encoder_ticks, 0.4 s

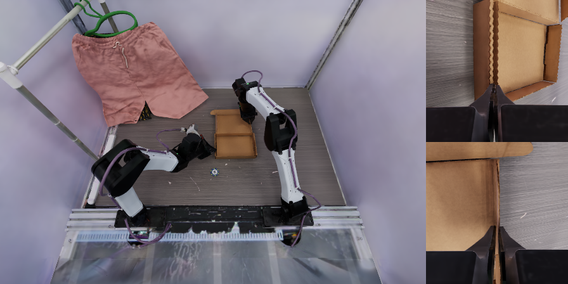R joints 19 141 126 -67 19 14, 467 -194 47, 23 -26 -94, 2 -96 27, 1. L joints -42 101 39 29 -3 -59, 306 -1 48, 65 -52 -55, 2 -72 70, 0. Camera -116 -7 855, 49 1 -87, -1 -100 -1
2262,3657,3480,1290,2262,2213,1,1571,3198,2490,2373,2018,1382,0

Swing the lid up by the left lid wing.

2262,3650,3474,1294,2264,2216,0,1571,3198,2490,2372,2018,1382,0
